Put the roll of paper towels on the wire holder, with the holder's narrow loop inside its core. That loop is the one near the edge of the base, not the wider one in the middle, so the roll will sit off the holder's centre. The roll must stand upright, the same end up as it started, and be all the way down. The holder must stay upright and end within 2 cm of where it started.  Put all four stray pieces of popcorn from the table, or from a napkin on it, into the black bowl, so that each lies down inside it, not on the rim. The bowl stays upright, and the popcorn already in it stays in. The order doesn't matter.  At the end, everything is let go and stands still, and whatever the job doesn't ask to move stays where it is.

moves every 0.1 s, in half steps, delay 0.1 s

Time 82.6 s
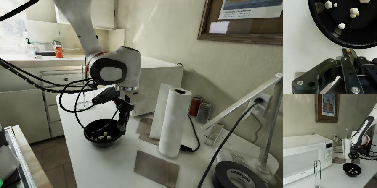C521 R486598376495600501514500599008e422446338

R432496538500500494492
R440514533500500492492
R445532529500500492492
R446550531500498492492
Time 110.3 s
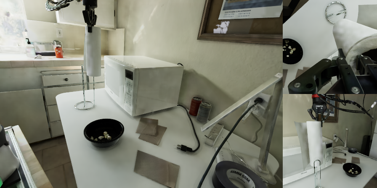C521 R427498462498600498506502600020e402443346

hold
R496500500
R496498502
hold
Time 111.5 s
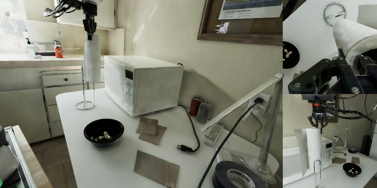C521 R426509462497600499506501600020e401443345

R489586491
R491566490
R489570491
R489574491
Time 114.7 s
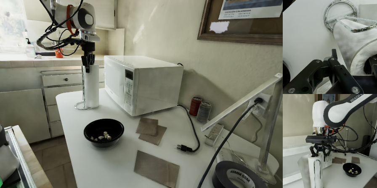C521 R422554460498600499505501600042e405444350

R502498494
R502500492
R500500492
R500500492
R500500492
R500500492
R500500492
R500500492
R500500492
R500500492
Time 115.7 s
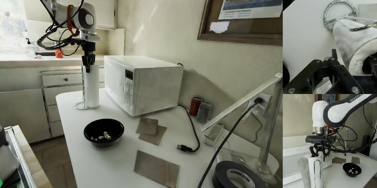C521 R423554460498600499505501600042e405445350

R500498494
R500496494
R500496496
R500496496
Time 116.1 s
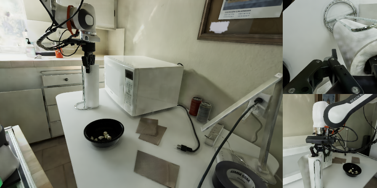C521 R423555460498600499505501600042e405444350

R500496498
hold
hold
hold
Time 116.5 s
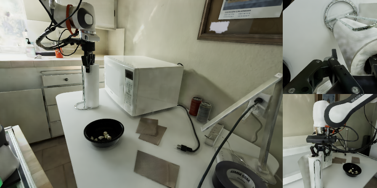C521 R423554459499600499505501600042e404444349

hold
R498466500
R498430500
R498382500
R500346498
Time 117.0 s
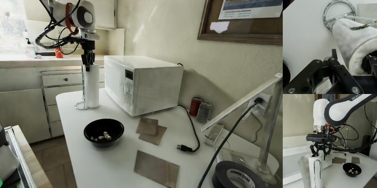C521 R423550460499600501506500600042e403444348

R500376496
R500420496
R500468494494500504500
R500496496492500504500
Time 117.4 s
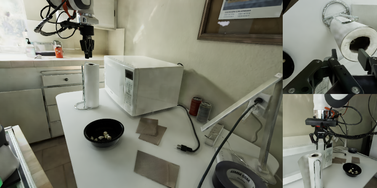C521 R423533460500600502506498600042e399442343

R500504498492498504500
R500502500494498504500
R500500502496498504500
R502498506
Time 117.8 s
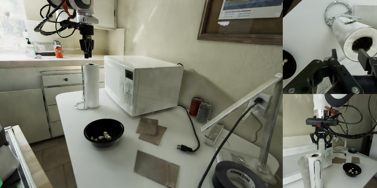C521 R422533459500600500506500600042e399442343

R502498506
R502498504
hold
hold
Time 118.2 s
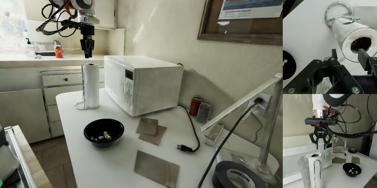C521 R423533460498600499505501600042e400442344

hold
hold
hold
hold
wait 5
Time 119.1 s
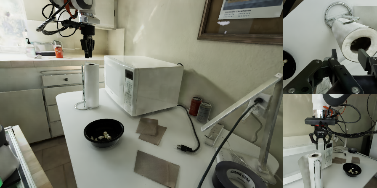C521 R423533460498600499505501600042e400442344

hold
hold
hold
hold
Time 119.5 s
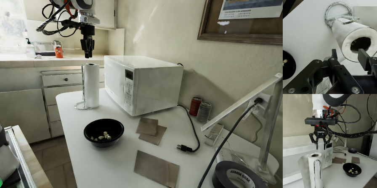C521 R423533460498600499505501600042e400442344

hold
hold
hold
R500504496
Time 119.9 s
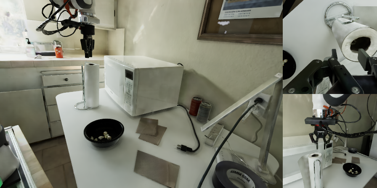C521 R423532460498600500505500600042e400442344

done
